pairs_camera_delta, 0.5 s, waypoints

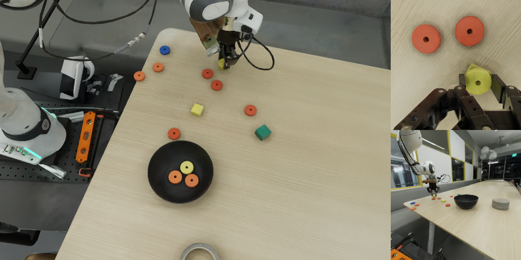R 97 -232 910, 0 46 89, -36 -83 43, 36. Camera 731, 0 -46 -89

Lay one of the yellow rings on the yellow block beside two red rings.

position x=+0 y=+0 z=+0 grip=+30
